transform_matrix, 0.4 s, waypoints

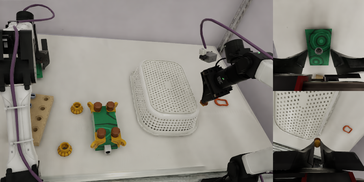R 272 -259 143, 43 20 -88, 39 -92 -2, 22. L 539 366 17, 48 9 -87, 19 -98 0, 90. Camera -249 190 731, 66 -24 -71, -15 -97 19
right matrix: 0.814 0.386 0.433 0.272 0.333 -0.922 0.196 -0.259 0.475 -0.015 -0.880 0.143; gripper: 0.022
left matrix: 0.857 0.186 0.481 0.539 0.163 -0.983 0.089 0.366 0.489 0.003 -0.872 0.017; gripper: 0.090

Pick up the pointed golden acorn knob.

right matrix: 0.806 0.339 0.485 0.371 0.291 -0.941 0.174 -0.181 0.515 0.001 -0.857 0.156; gripper: 0.000
left matrix: 0.848 0.177 0.500 0.545 0.152 -0.984 0.091 0.367 0.508 -0.001 -0.861 0.020; gripper: 0.091
